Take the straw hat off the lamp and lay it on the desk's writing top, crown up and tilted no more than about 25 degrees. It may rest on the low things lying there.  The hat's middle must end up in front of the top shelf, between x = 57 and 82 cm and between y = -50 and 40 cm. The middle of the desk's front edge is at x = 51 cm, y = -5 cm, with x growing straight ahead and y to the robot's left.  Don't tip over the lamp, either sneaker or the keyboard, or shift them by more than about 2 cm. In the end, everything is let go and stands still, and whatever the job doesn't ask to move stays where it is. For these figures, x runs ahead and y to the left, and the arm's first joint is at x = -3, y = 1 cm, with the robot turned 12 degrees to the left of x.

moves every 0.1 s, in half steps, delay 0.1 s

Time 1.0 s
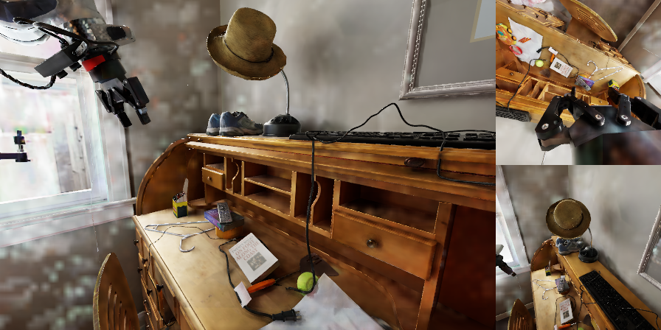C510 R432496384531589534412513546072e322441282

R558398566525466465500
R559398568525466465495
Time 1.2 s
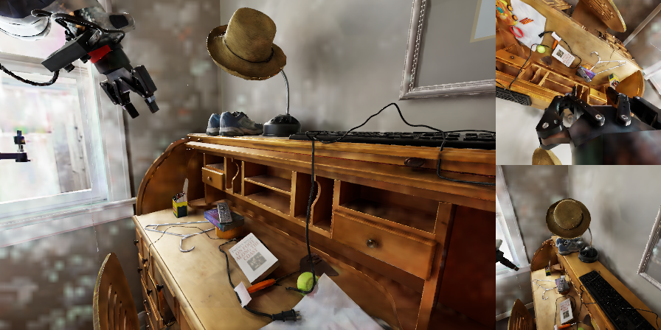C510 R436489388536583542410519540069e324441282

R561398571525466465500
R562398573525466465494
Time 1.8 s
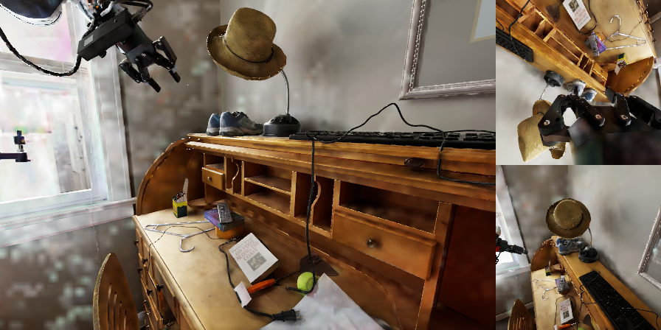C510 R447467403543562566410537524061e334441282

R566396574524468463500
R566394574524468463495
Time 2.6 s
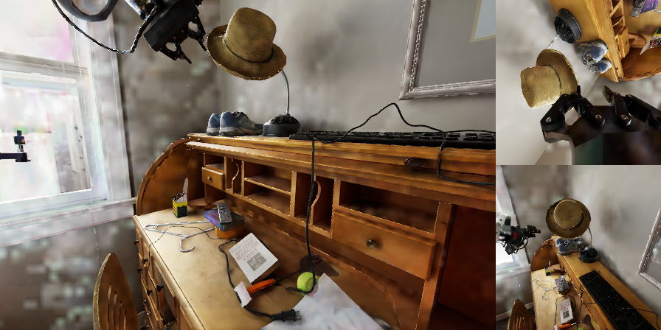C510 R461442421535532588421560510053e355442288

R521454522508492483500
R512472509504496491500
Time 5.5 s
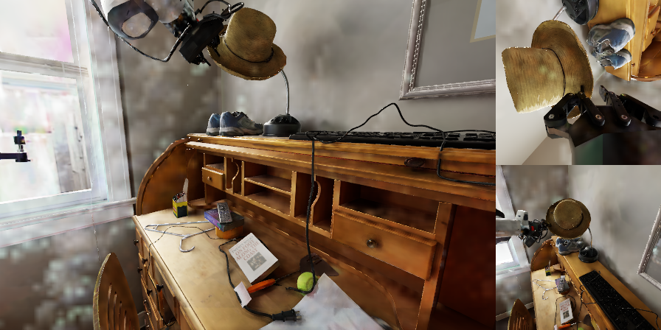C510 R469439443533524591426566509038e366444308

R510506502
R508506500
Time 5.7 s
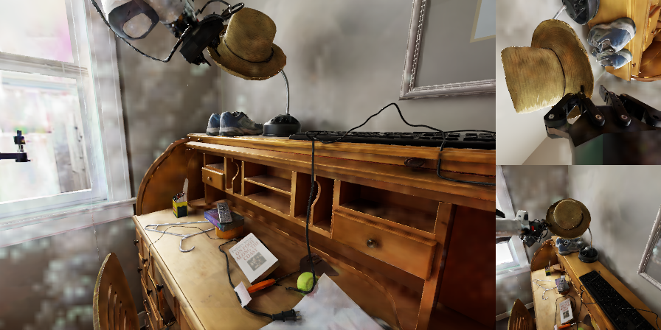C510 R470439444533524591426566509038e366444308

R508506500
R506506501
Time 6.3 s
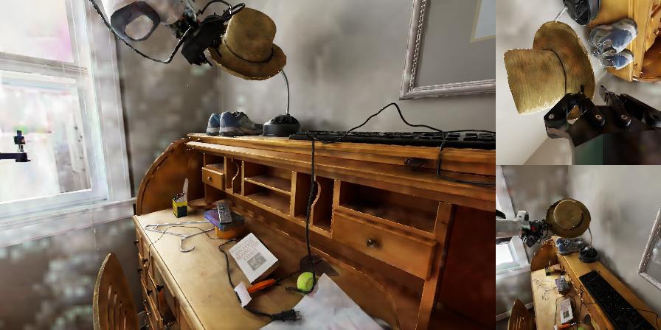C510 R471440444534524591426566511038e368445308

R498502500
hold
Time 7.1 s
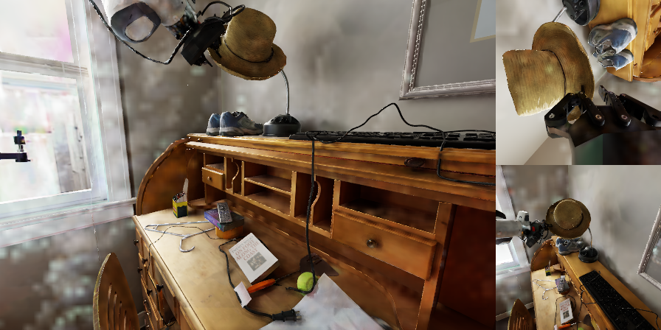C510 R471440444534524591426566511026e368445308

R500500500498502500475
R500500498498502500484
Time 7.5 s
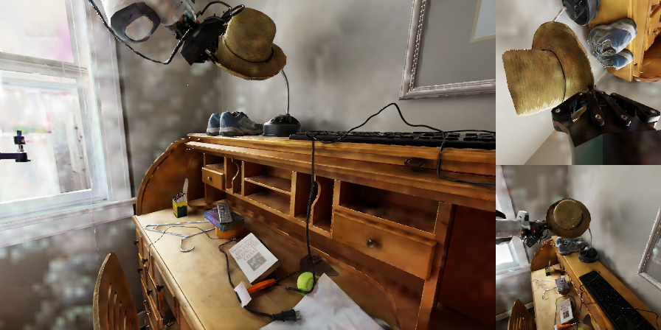C510 R470440444534524591426566511005e368445308

hold
hold
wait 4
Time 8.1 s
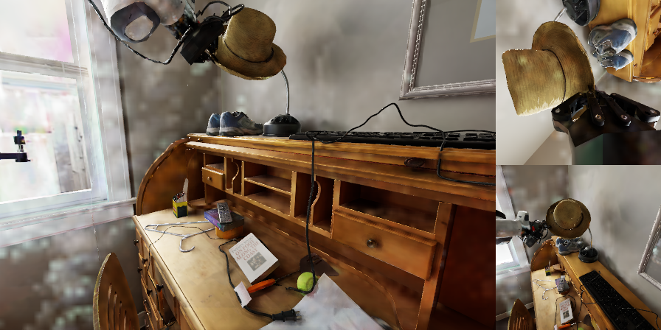C510 R470440444535524591426566511005e367445308

R503484486
R506466475
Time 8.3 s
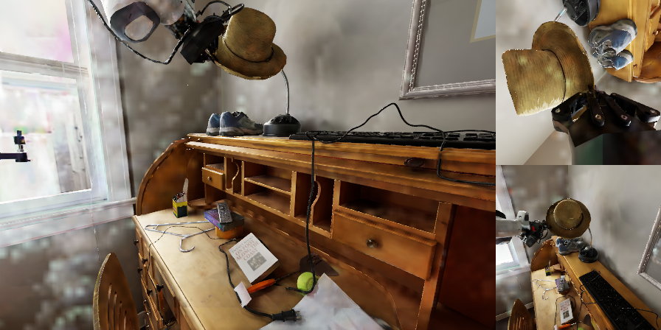C510 R471440444535524591426566510005e367445308

R510450461
R511436453
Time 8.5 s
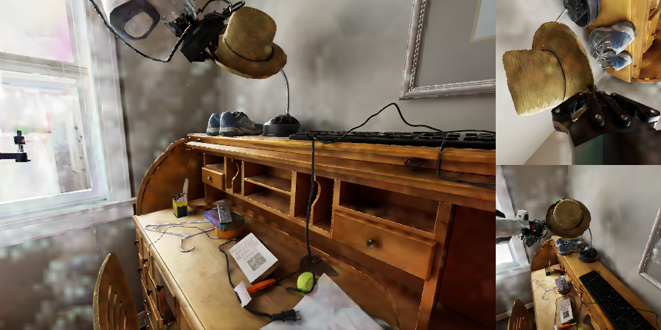C510 R472438441535526590426566510005e366444308

R511424437
R512418425
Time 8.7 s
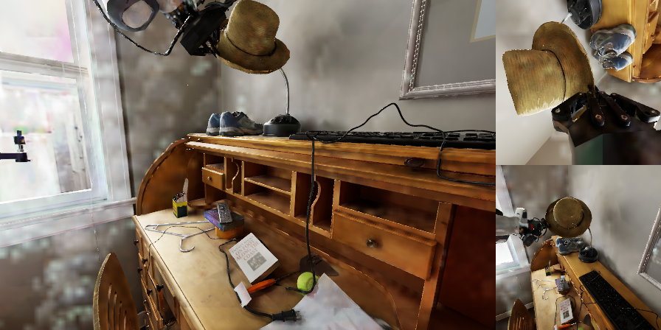C510 R473434437535526590426566510005e365444306

R512422425
R511428431
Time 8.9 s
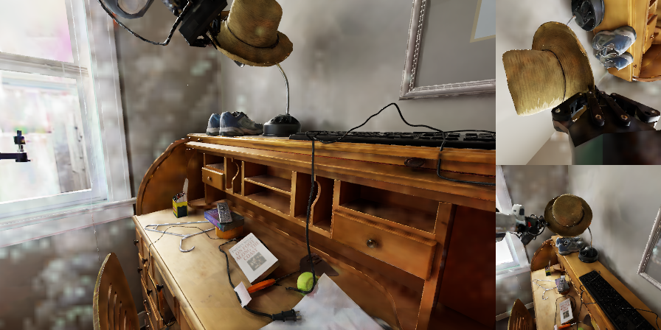C510 R475429430536526590426566510005e363443305

R502448459
R494464482506498499496
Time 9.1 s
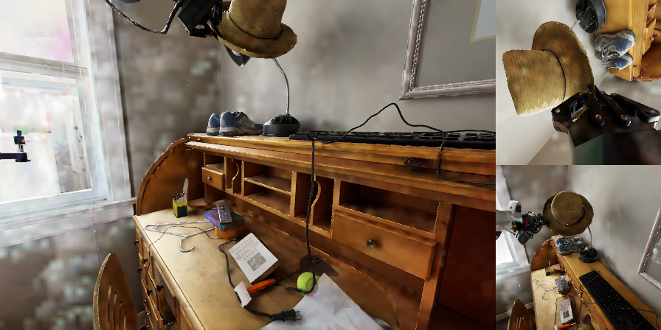C510 R477426425536526590426566510005e363443303

R488474499506496499496
R486480505506496499496
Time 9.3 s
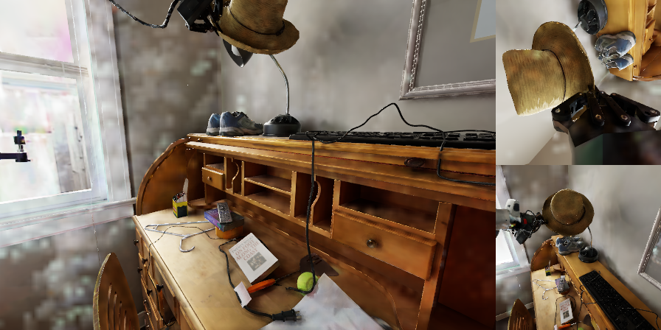C510 R477425424536526590426566510005e363443303

R488482505504496499496
R491484502504498499496
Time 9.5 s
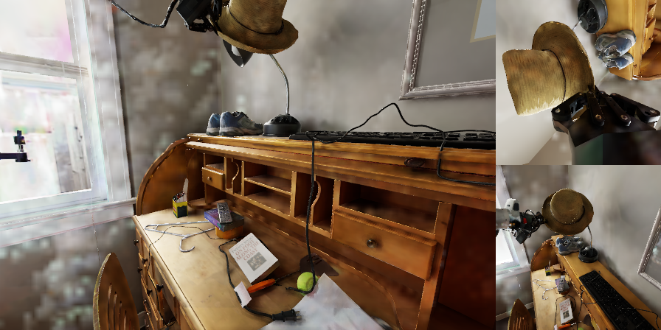C510 R476424425536526590426566510005e362443303

R494486501
R496488499
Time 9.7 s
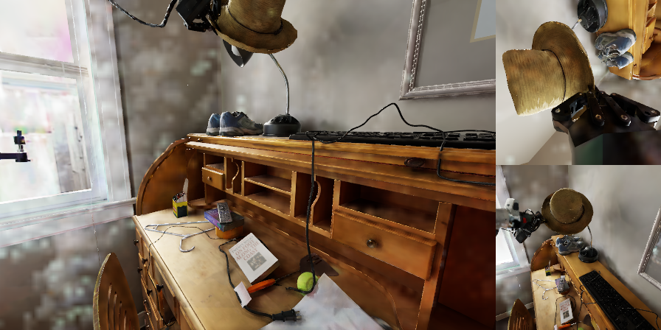C510 R475424425535526590426566510005e362443303

R500492498
R500494498
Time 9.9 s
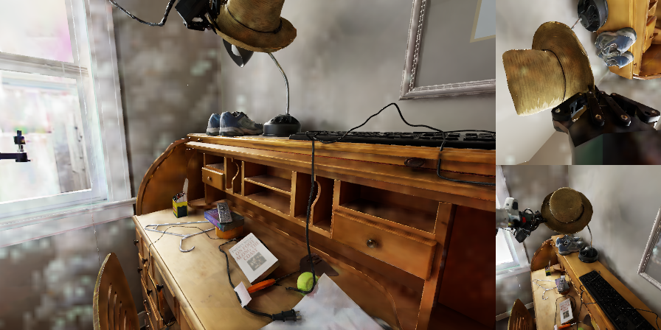C510 R475423425535525590426566510005e362443302

R502496500
R502496500
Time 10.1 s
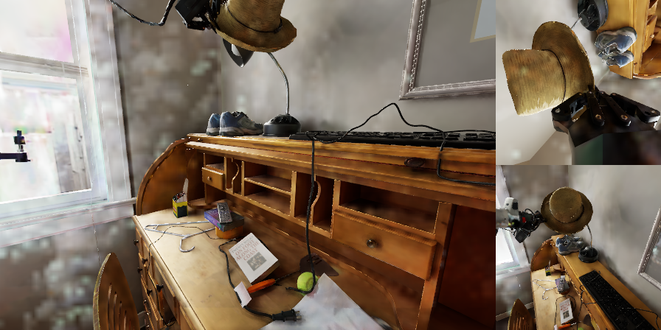C510 R475423425535525590426566511005e362443302

hold
R500498502
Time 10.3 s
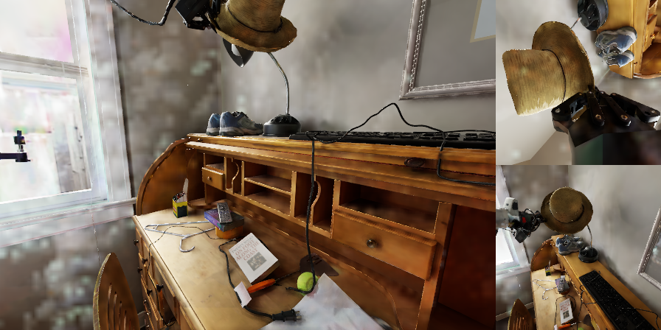C510 R475423425535525590425566511005e363443302

R499498504
hold
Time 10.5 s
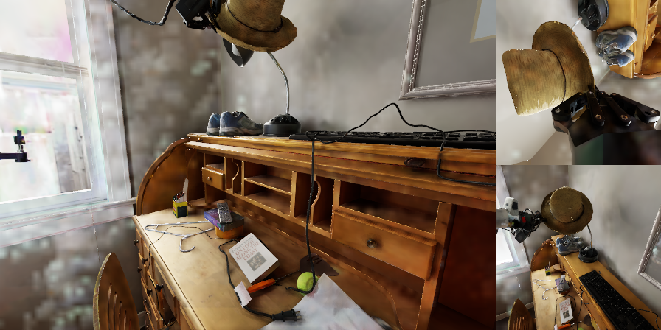C510 R475422425535524590426566511005e363443302

hold
hold
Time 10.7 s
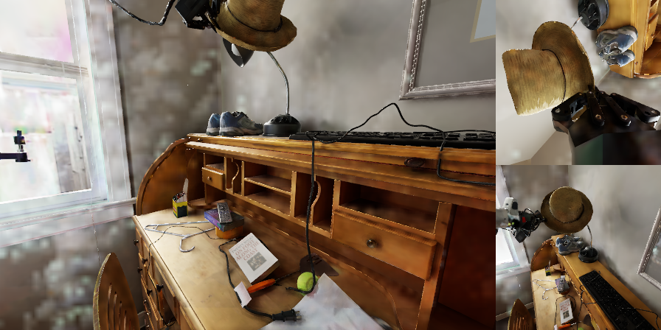C510 R475422425535524591426566511005e363443302

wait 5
R485508486498504501496
R479512485498506501496
R458524469493514504496
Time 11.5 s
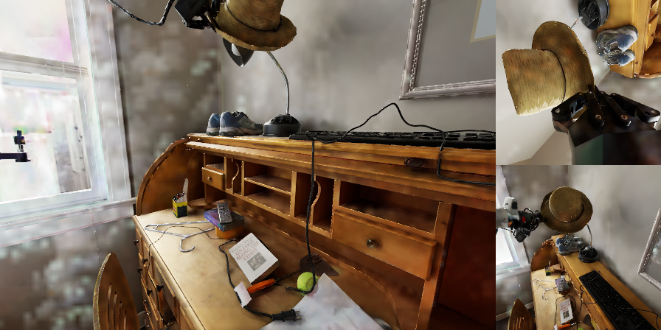C510 R474422424536524590426566512005e361442301

R458532471492516506496
R444546461489520510496
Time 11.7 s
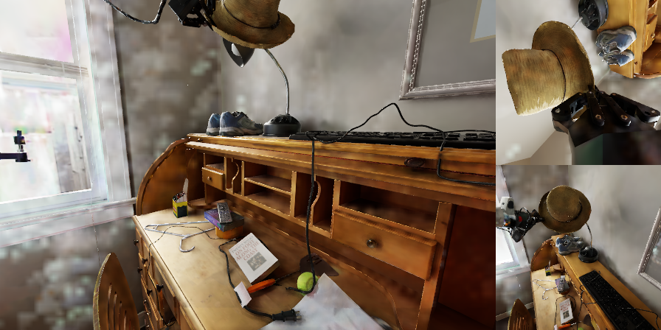C510 R472422423538524589427567513005e359442299

R434554457487524511496
R424560448486526513496
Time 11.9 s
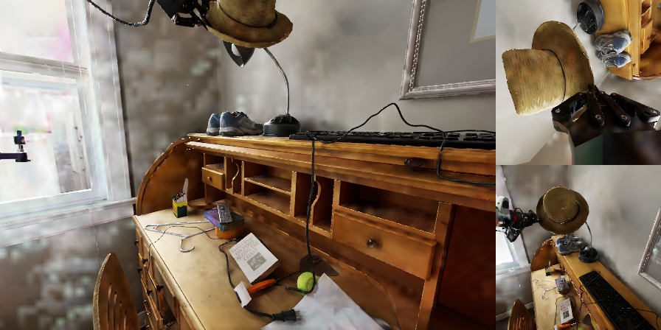C510 R467423420543528586427567515005e353440295

R439552456491520512496
R437556454491520512496
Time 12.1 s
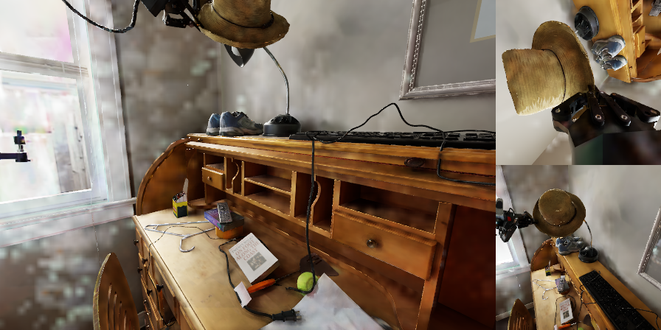C510 R463425418547530583427566517005e350440293

R437562447490522514496
R430570442488526516496
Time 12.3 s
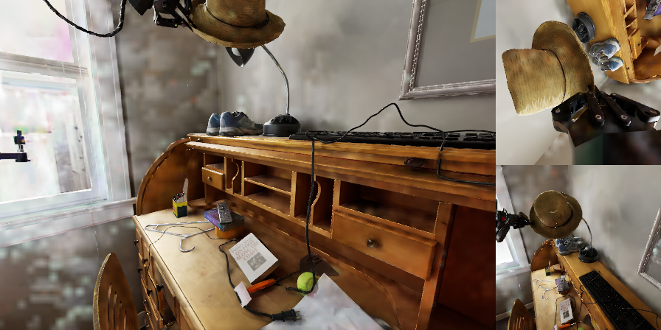C510 R458426415549533581427566518005e345440289

R442562451490520514496
R441566448490522514496
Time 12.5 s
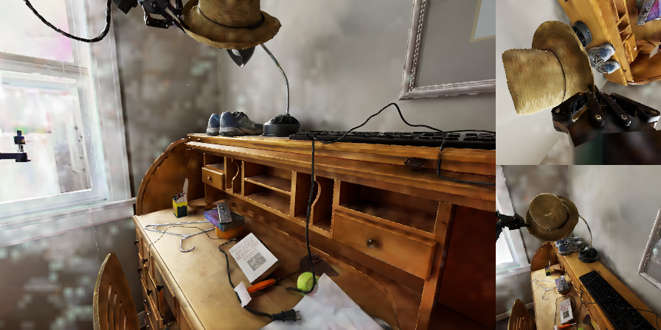C510 R453428412553535577427565520005e340440286

R442572444490524514496
R437580439488530516496
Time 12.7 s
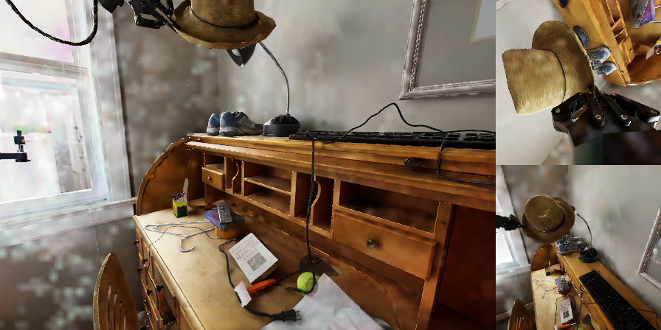C510 R447430409556538574427564523005e333440283

R449574448488524516496
R458590453486528517496
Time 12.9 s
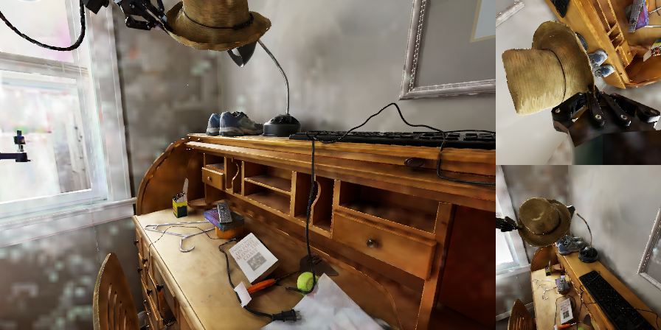C510 R443432407559539571427564525005e329441282

R470608454483532519496
R478620455483536519496
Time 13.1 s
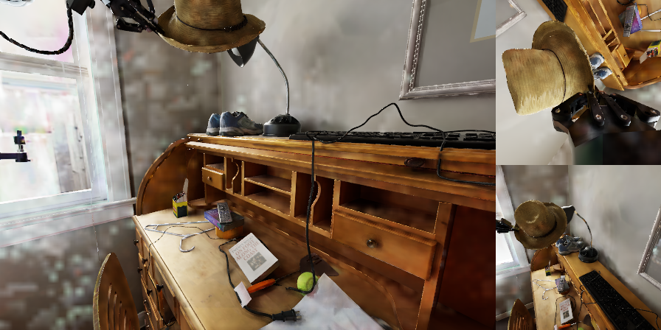C510 R438436404562543566427563528005e323442281

R494632466483538519496
R509636473483538519496
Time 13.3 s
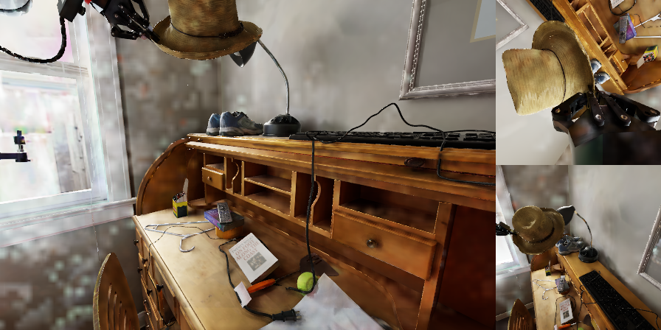C510 R436443403565546560428562530005e318442282

R520640476483538519496
R526614480487532518496
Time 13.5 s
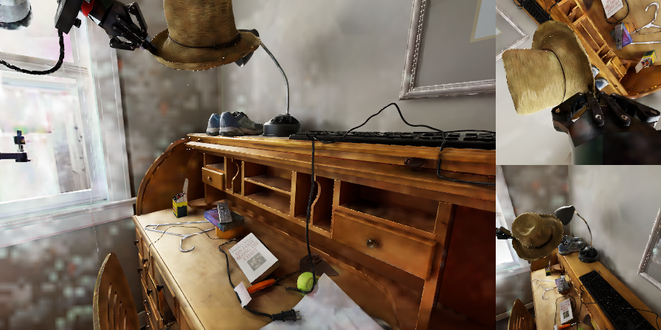C510 R435448403567549555428562532005e316442284

R531612481488532516496
R535614484488534516496
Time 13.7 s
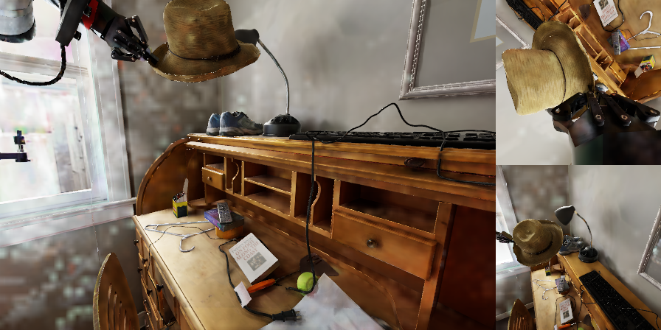C510 R435455403569552550429561535005e313442287

R537626484486536517496
R535608484488532516496
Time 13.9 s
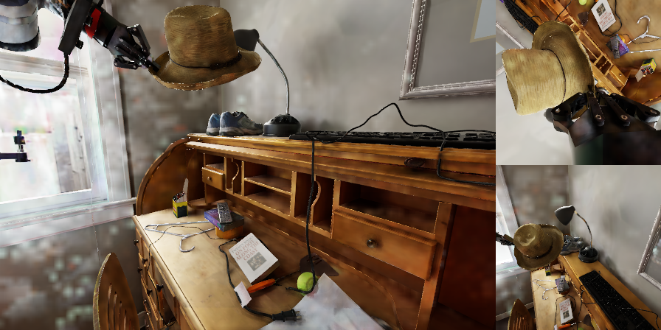C510 R436462403571555543430561538005e312442290

R537610484488532516496
R537612482488534516496
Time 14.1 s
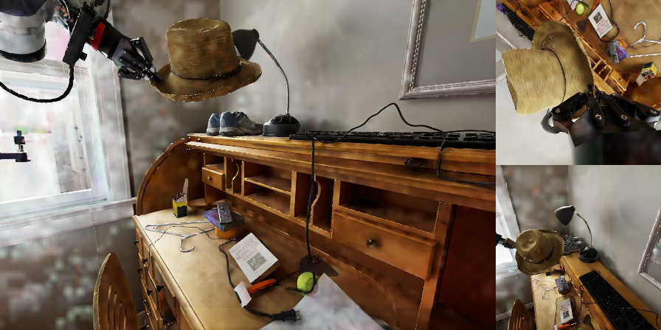C510 R437468404572558538431560540005e312441294

R538622480486536515496
R535604482488532514496
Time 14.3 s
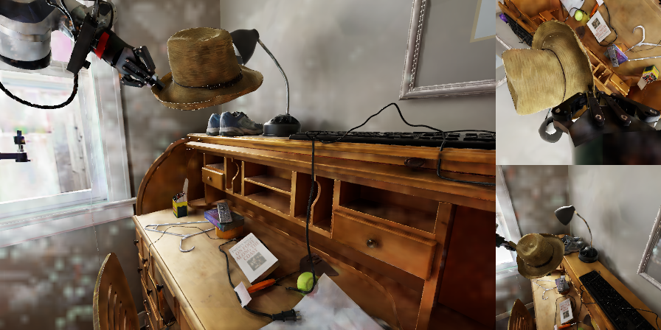C510 R438473404573560534432560541005e313441296

R535608482488532514496
R536610478488534514496
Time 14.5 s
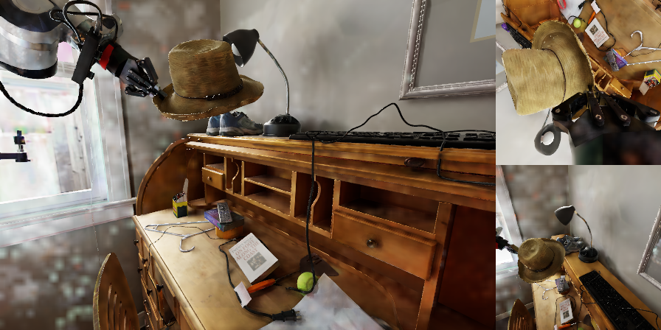C510 R439479405573562528433560543005e313440300

R538618478486538513496
R536600480491532512496
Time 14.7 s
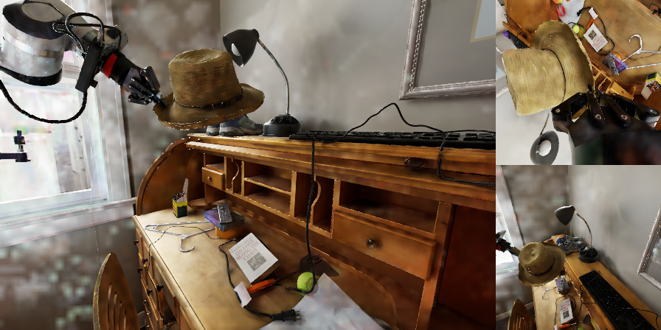C510 R439487405574564521435560545005e315440303

R537600482490534514496
R539602483488536514496
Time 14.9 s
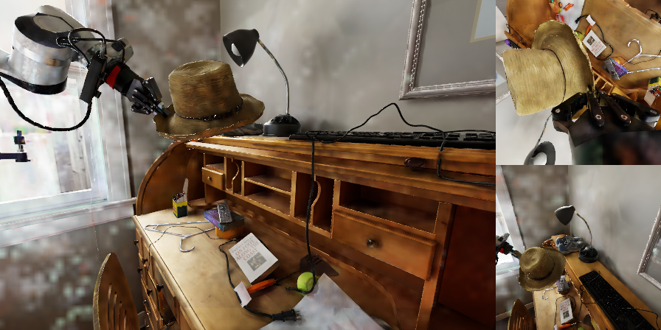C510 R440493405573566516436560547005e316439306

R541610483486538513496
R537592484491532512496
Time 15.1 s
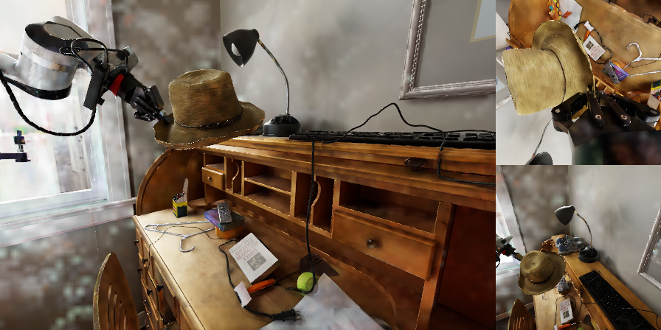C510 R441498405573567510437561549005e318439309

R538596487491532512496
R541598485491534512496
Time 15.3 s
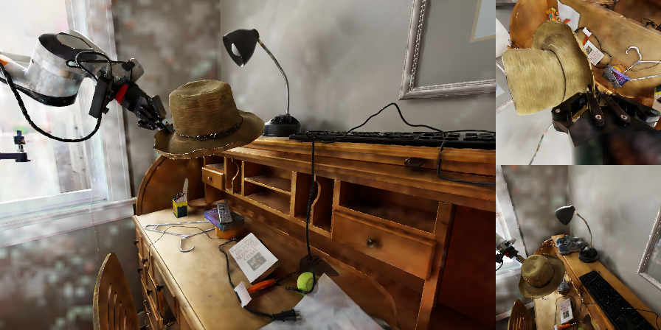C510 R442505406572569504439561551005e323439312

R541608485489536512496
R536592488491530512496
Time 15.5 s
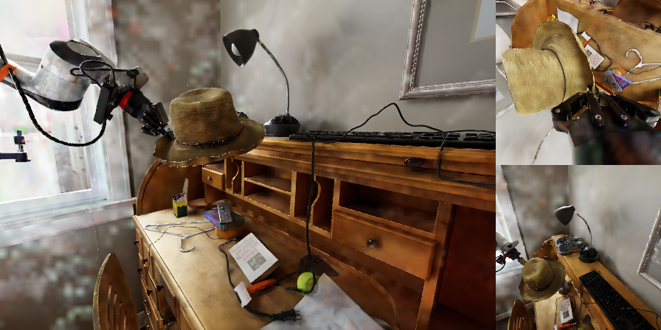C510 R443509406572570499441561552005e326439314

R539596491493528511496
R541600492493528511496
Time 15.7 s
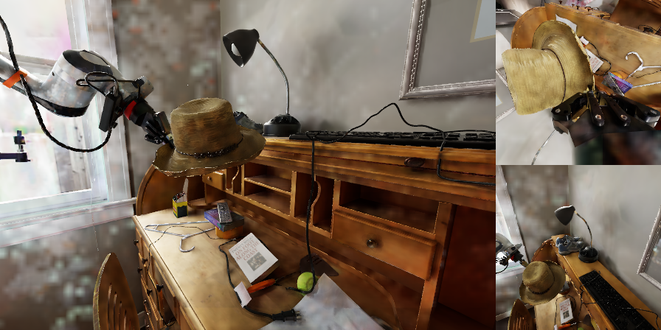C510 R444516407570571494442561554005e332439317

R543610492493528511496
R537594491494524509496
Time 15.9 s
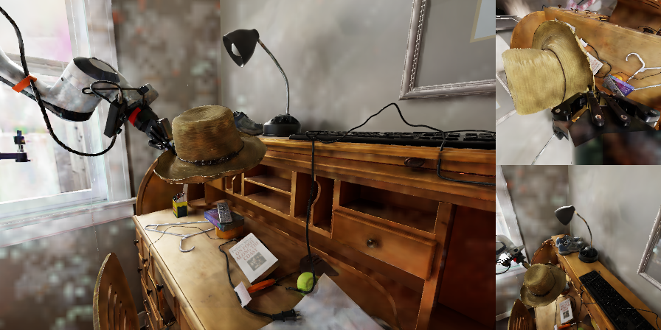C510 R445522408569571490444562555005e338439319

R538598495496524509496
R538600495494524509496
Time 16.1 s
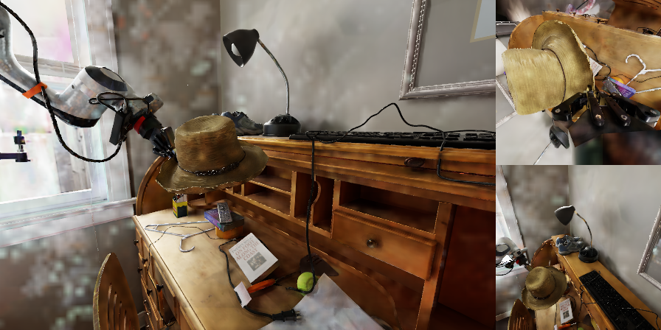C510 R447528409568572487445562556005e344440321

R538608497494526509496
R530594495494522509496
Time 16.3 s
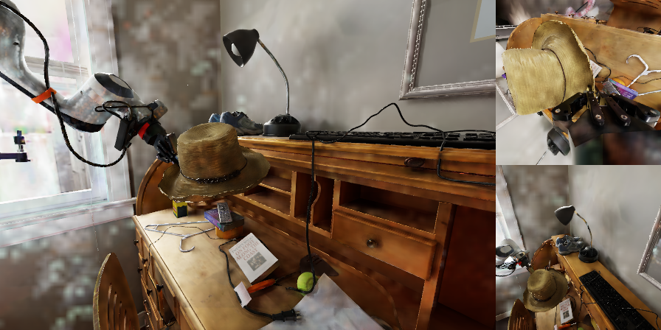C510 R448532409567572485446562556005e348441323

R530598497496522509496
R532602497494522509496
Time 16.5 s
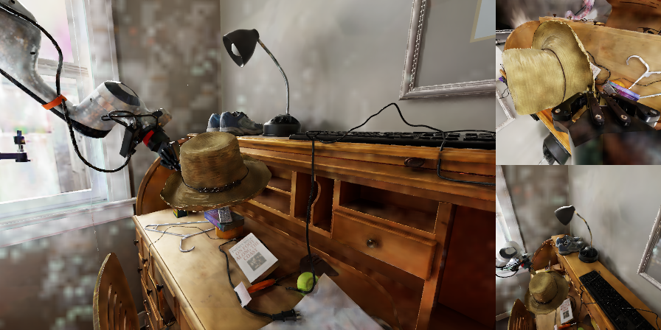C510 R450538411566573482446562557005e354443325

R533610498492524506496
R531594493494522507496
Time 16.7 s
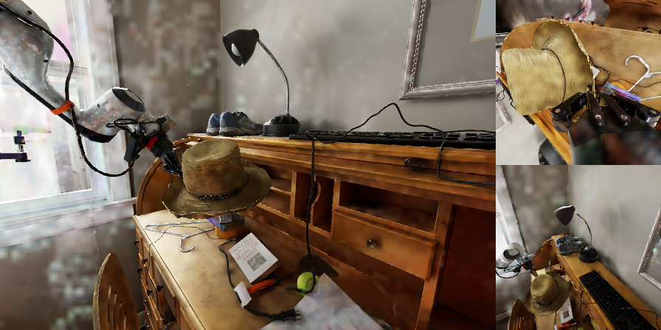C510 R451544412564574480447562558005e361446328

R531600493494522507496
R533604492492522506496
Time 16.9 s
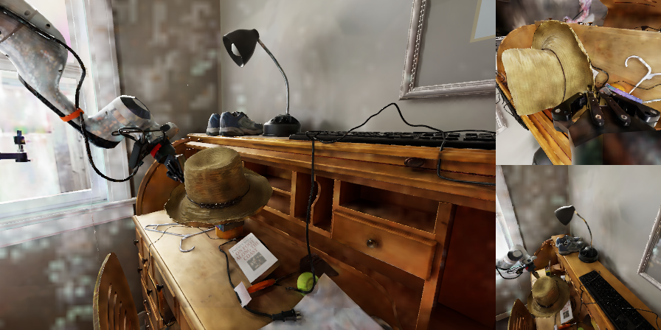C510 R452549414563574478448562559005e365448330

R535610492490524506496
R529594491492522506496
